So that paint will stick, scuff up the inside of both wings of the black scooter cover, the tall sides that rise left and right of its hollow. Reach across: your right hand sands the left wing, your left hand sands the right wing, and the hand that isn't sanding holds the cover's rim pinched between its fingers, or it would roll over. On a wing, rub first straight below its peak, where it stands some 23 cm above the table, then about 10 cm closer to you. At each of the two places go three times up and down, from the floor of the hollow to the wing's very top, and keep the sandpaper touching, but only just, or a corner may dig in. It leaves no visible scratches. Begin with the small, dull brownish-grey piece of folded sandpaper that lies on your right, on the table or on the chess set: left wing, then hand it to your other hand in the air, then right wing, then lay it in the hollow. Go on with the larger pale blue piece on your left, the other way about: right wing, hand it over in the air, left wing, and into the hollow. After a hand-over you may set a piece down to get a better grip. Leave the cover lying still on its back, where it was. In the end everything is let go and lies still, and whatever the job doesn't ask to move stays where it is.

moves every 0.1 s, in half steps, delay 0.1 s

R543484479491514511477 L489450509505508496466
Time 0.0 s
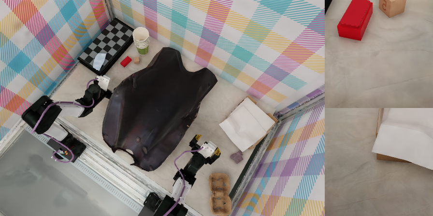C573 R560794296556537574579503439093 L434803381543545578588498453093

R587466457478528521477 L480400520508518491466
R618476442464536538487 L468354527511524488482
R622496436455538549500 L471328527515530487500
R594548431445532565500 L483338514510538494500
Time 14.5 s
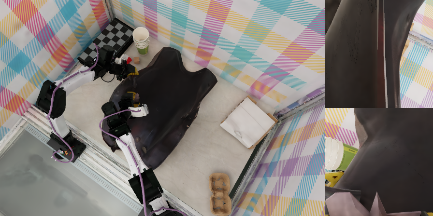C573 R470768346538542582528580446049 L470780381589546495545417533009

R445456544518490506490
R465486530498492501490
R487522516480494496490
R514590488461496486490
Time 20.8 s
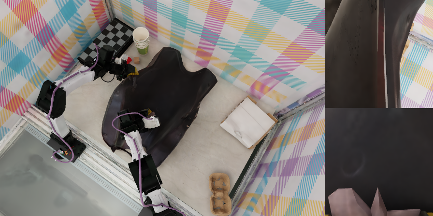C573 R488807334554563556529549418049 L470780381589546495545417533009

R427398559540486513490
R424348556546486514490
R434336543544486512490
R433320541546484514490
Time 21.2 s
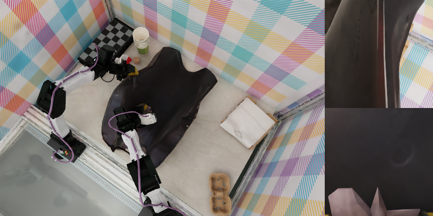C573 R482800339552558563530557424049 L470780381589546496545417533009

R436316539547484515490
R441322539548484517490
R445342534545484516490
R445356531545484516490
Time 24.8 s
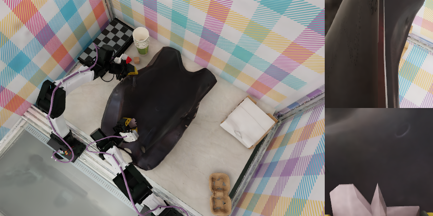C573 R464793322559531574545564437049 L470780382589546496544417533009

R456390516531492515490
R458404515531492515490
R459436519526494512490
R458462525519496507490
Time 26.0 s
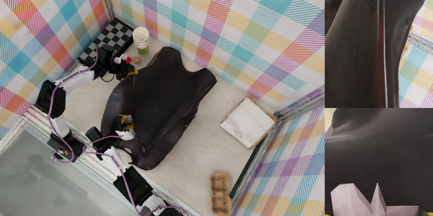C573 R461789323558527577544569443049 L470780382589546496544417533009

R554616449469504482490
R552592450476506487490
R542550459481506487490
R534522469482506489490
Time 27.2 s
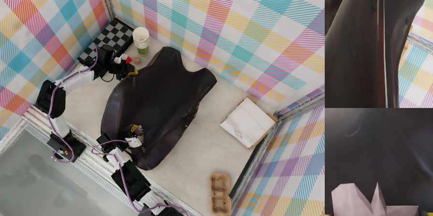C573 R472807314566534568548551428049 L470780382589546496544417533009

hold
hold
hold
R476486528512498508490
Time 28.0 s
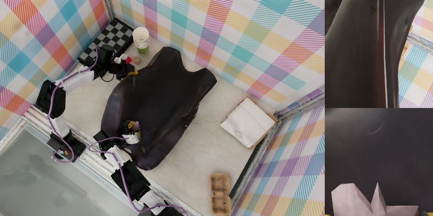C573 R468802319563533570546557432049 L470780382589546496544417533009

R448370544527490519490
R439354546537490529490
R433350544545488535490
R436378536543488532490
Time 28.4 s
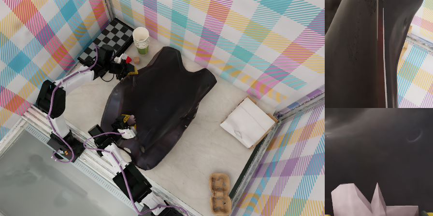C573 R463789325560531574545563437049 L470780382589546497544416532009

R438402532540490532490
R439438536532492525490 L500502497
R446468541523494517490
R483510523503496500490
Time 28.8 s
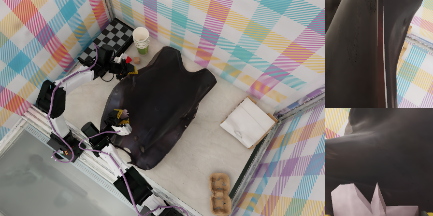C573 R455778330554526580539577449049 L470780382589545497544416532009

R514554501483498483490
R534566482476502478490
R544580468471504475490
R552600459472506479490
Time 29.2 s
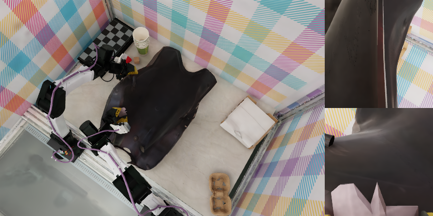C573 R455781330555526579541575447049 L470780382589546497544416532009

R555610456476506484490
R553620460478506487490
R550626463477506488490
R551624464475506489490
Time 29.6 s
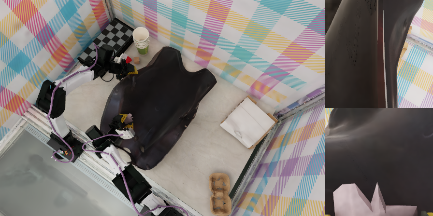C573 R461790324559527576543569442049 L470780382589546497544416532009

R553622460474506488490
R549580459473506484490
R546542461473506481490
R535522470479504484490
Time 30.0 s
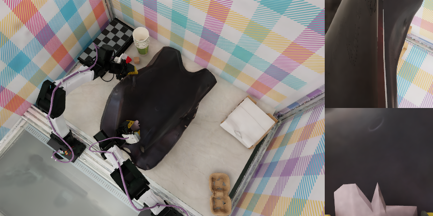C573 R469805318564533569547555431049 L470780382589546497544416532009

R527518480485504489490
R518514487492502494490
R512510492
R510510494
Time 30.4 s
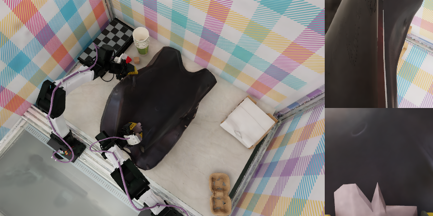C573 R471806317566534567548550428049 L470780382589546497544416532009

R510510494
R509510495
R509508495
R505506496
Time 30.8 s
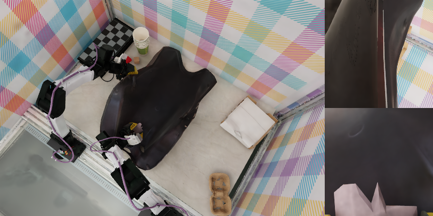C573 R472806316567534566548549427049 L470780382589546497544416532009

R502504499
hold
hold
R483502523510498515490
R465502543519494529490
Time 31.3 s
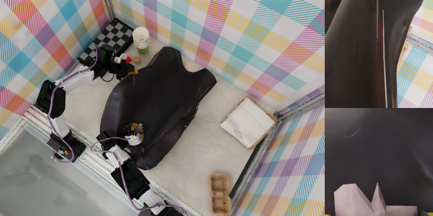C573 R472807316567534566548548427049 L470780382589546497544416532009

R447460555533494542490
R433416560544494546490
R430386557544494546490
R423360560550492549490
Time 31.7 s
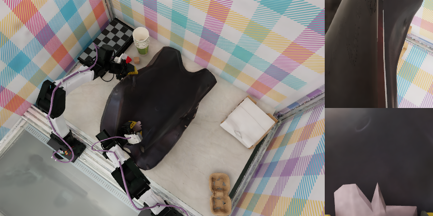C573 R469806320563535569543558431049 L470780382589546497544416532009

R429350552545494543490
R431356543540494537490
R435370534543496535490
R434376530547496536490
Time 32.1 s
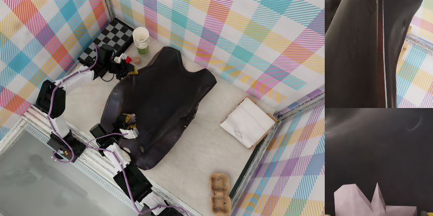C573 R463793326558534574536571440049 L470780382589545497544416532009

R426398537545496535490
R415416546544494536490 L502502496
R439456536525492523490 L502502496
R467502523505490512490 L502502496
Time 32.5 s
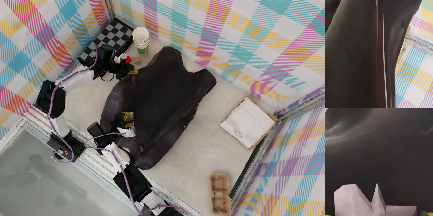C573 R462790327559530575535574443049 L469780382589545497544416532008

R482518510494490505490 L502502493
R495532497485492497490 L502502493
R504554486486494499490 L500502494
R515578474486494499490 L502502493
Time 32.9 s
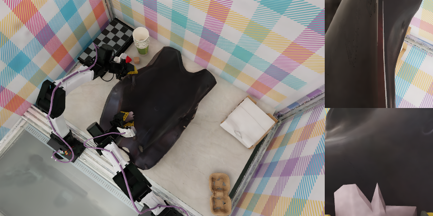C573 R462790327559530575535574442049 L469780382589545497544416532008

R522592471483496496490 L502502493
R523584478486498496490 L502502493
R527564480482500489490 L502502493
R535554476476500481490 L502502493
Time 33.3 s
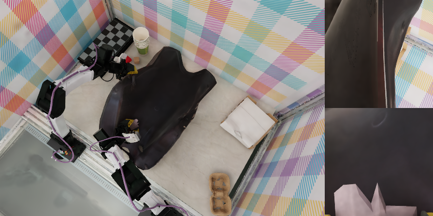C573 R467805320560536571541562433049 L469780382589545497544416532008

R527524482475500479490 L502502493
R530514483469500476490 L502502493
R528484484473500478490 L502502493
R515450493484500487490 L502502493
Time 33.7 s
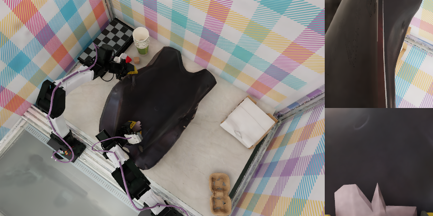C573 R470807319563537568544556429049 L469780382589545497544416532008

R506434495489500493490 L502502493
R500418500495500497490 L502502493
R498424504 L502502493
R497438505 L502502493
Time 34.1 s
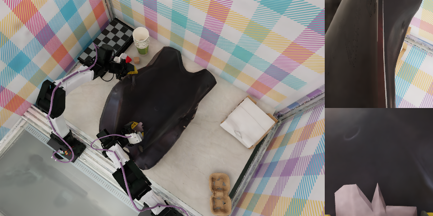C573 R473804317566538565547546425049 L469780382589545497544416532008

R497456505 L502502493
R495460507 L502502493
R494460508505500506490 L502502493
R492460509505500506490 L502502493
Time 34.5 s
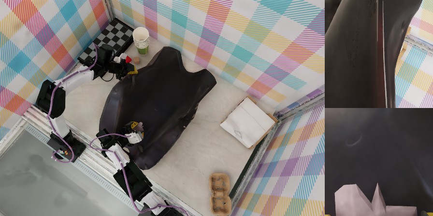C573 R473802316566539564547544424049 L469780382589545497544416532008

R492464509508500506490 L500502494
R495474507507500505490 L500502494
R500490503 L502502493
L502502493
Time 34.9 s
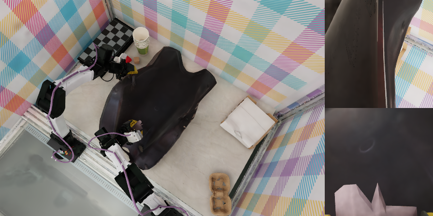C573 R472797317565539565546548425049 L469780382589545497544416532008

L502502493
L502502493
L502502493
R509472508 L503502495498500501540
R517442514 L502502496498500501540
R524434516503498513490 L501500502499498498540
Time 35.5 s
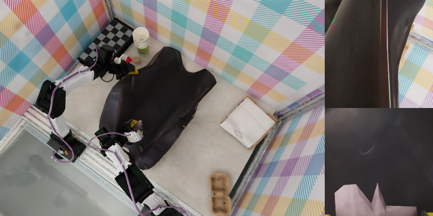C573 R473796318566539565545549425049 L470781379588547494546418533032

R523438512508496525490 L494490526505492496513
R516454510511490538490 L476488552507484496507
R508474509512486545490 L462486569507478496500
R499484514514482551490 L440486590507472496500
